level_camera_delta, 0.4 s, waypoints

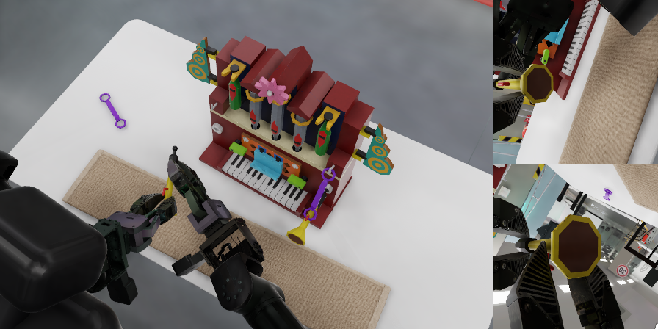R -152 1025 577, -55 -11 83, -39 -84 -37, 18. L -170 1053 511, 40 51 76, -91 29 29, 23. Camera 1204, 0 87 49, 100 0 0

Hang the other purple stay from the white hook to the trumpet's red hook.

R500500500500500500487 L497496495500500500504
